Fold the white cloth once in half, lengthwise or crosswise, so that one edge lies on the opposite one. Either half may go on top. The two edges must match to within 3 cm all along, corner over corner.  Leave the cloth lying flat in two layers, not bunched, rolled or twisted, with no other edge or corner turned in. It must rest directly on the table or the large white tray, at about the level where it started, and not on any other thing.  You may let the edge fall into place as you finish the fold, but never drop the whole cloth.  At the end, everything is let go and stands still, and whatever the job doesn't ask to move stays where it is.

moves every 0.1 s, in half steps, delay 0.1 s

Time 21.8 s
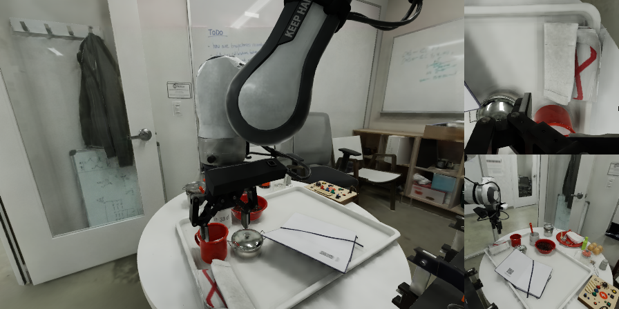C514 R496569339501600499410500456084e576423316

R496502499
R496504501
R497504503
R497504503
R497504503
R496504501
R496504501
R497504503
R499504503
R499504503
R499504503
R498504501
hold
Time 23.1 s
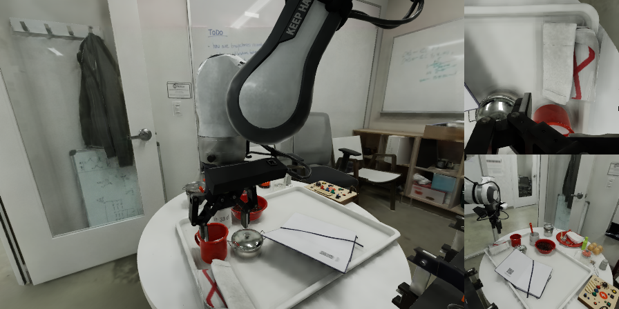C514 R496569339500600499410500456084e576423316

hold
hold
hold
hold
R494528500502500499460
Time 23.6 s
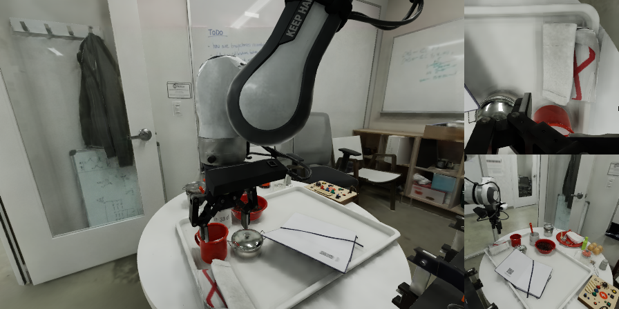C514 R496569339500600499410500456084e575424317

R491558499502500499460
R489570498502500499460
R487586498502500499464
R485588501502500499473
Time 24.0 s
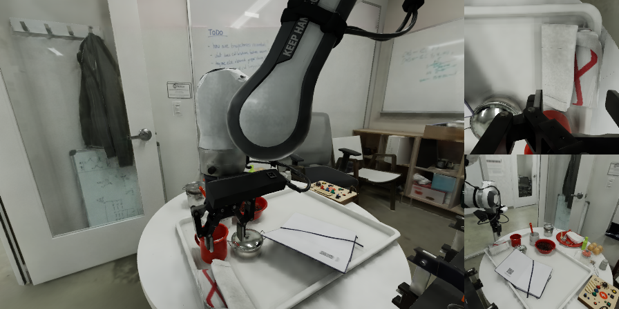C514 R495576338500600499410499456059e572427317

R484582503502500499482
R487558504502500499491
R487546504
R487538504
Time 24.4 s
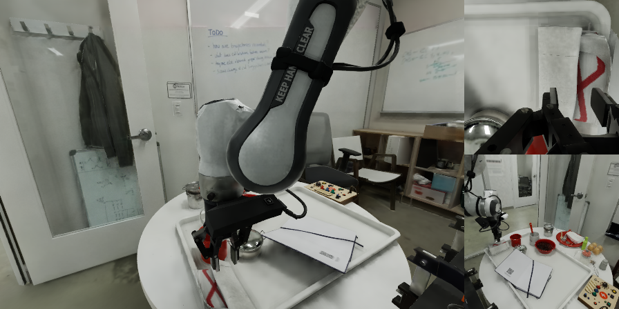C514 R494587338500600498410499455036e566435320

R489534504
R491532503
R492530503
R492526503
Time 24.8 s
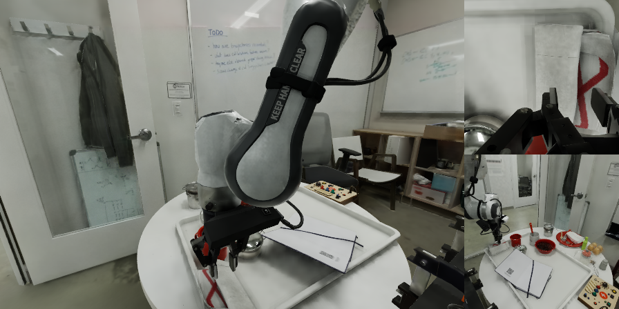C514 R493592338500600498410499455037e564439320

R494524502
R494522502
R494522502
R494516502
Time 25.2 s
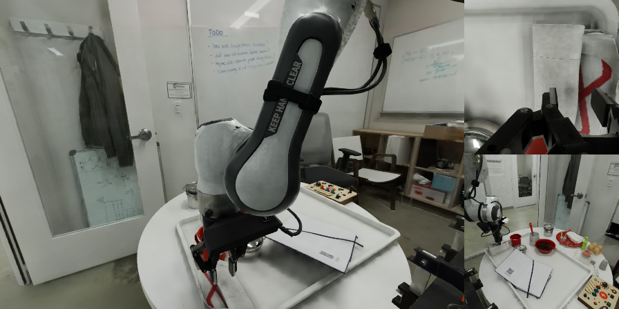C514 R493595338500600498410499455037e562441321

R496512501
R497506503
R497502503
hold
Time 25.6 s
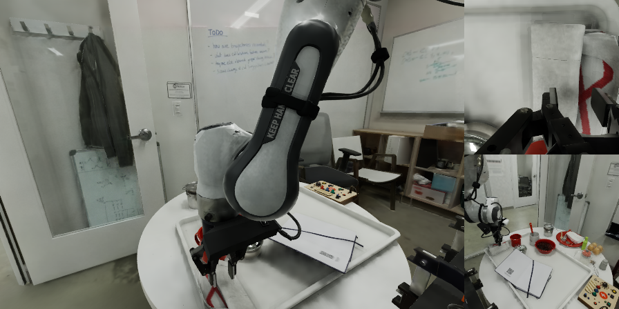C514 R493597338500600498410499455037e562443321

hold
hold
hold
hold
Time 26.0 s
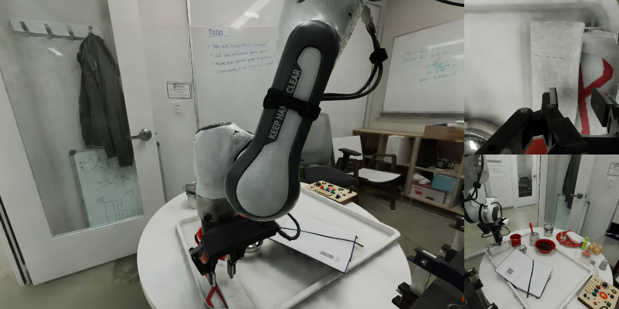C514 R492596338500600499410500455037e562443321

hold
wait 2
R502506499
R502512499
R502512499
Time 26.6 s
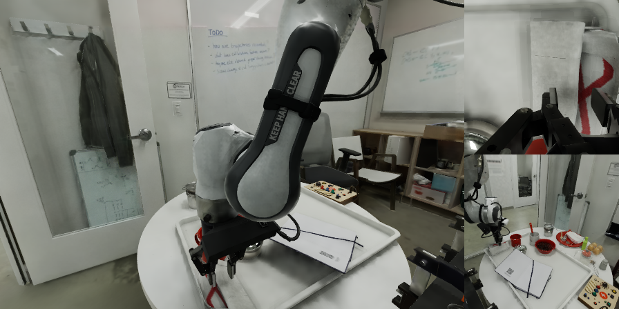C514 R492597338500600500410500455037e561443321

R500516500
R498518501
R498514501
R498516501
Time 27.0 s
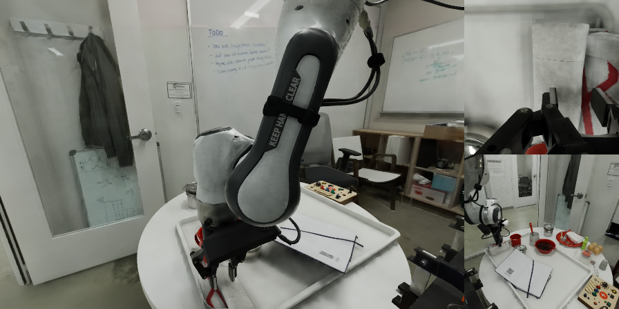C514 R493599338501600499410501455037e561444321

R498516501
R496514499
R496516499
R496518499
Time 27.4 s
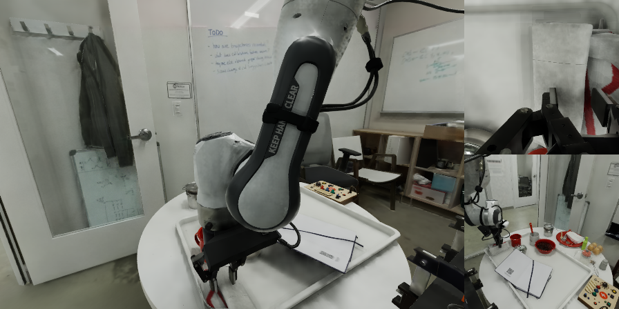C514 R493601338501600499410501455037e560446322

R496514501
R498514501
R498514501
R498516501
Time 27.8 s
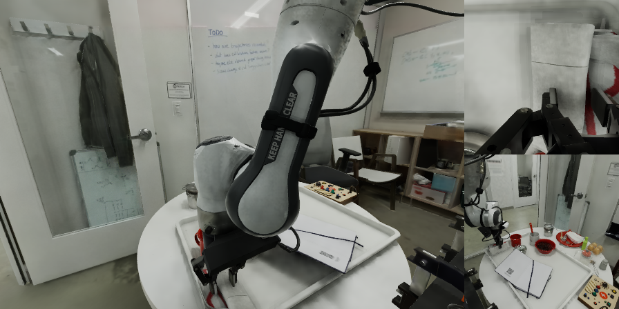C514 R493603338501600500410501455037e559448322

R497520499
R497522499
R497524499
R500500500
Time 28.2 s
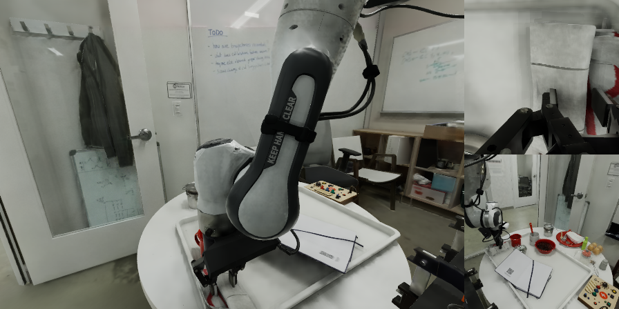C514 R493604338501600500411501455037e559449322

hold
hold
hold
R500500500500500500463
R500500500500500500463
